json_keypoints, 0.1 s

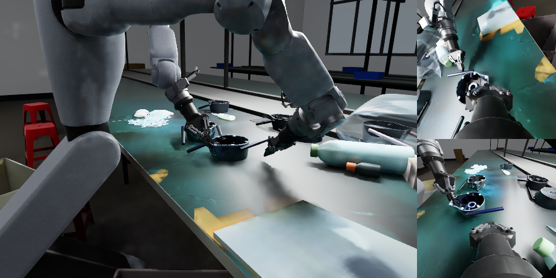R 500 -224 20, 3 74 -67, 100 -4 1, 0. L 351 -140 37, 30 -54 -79, -93 3 -38, 4. Camera -115 -945 343, 47 84 -28, 87 -49 0
{"right": {"points": [496.0, -313.4, 99.9, 489.9, -224.0, 19.5, 509.9, -224.7, 19.6]}, "left": {"points": [314.7, -75.0, 131.8, 339.7, -139.2, 32.8, 361.9, -140.0, 41.9]}}

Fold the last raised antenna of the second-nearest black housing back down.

{"right": {"points": [494.9, -311.8, 99.6, 488.7, -222.4, 19.2, 508.7, -223.1, 19.3]}, "left": {"points": [314.9, -74.9, 131.9, 341.6, -139.2, 33.6, 360.1, -139.9, 41.1]}}
